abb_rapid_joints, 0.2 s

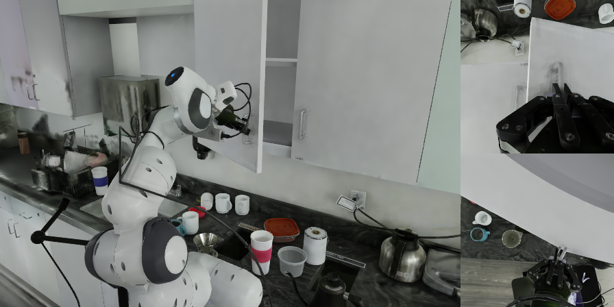R joints -15 -62 18 -129 -9 117 27, 356 28 603, 71 -39 -59, 46 89 -3, 9. Camera -708 -267 887, 90 30 -31, 31 -95 0
MoveAbsJ [-14.9,-62.1,18.4,-129.0,-9.0,117.3,26.9], vmax, fine, tool0;
g_MoveTo 8.7;

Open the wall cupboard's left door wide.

MoveAbsJ [-15.9,-66.2,23.6,-126.7,-7.1,109.8,32.9], vmax, fine, tool0;
g_MoveTo 0.3;
